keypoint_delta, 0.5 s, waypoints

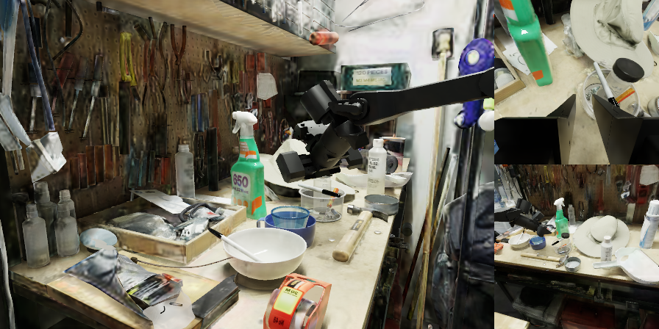R 139 172 753, -21 64 74, 93 -10 36, 20. Camera 290, 0 19 98, 100 1 0

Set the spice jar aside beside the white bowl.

R497498508514501505507503498
